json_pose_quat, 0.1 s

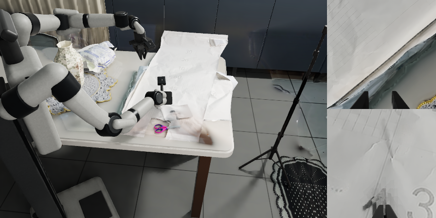R 574 35 26, 34 67 -66, 89 -45 0, 1. L 541 173 217, 0 -14 -99, -100 -7 1, 17. Camera 23 -939 985, 37 64 -68, 87 -50 0
{"right": {"position": [0.574, 0.035, 0.026], "rotation": [0.218, -0.777, -0.474, -0.353], "gripper": 0.001}, "left": {"position": [0.541, 0.173, 0.217], "rotation": [0.053, 0.728, -0.682, 0.049], "gripper": 0.017}}

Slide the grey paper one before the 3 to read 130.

{"right": {"position": [0.575, 0.036, 0.029], "rotation": [0.218, -0.773, -0.477, -0.357], "gripper": 0.000}, "left": {"gripper": 0.018}}
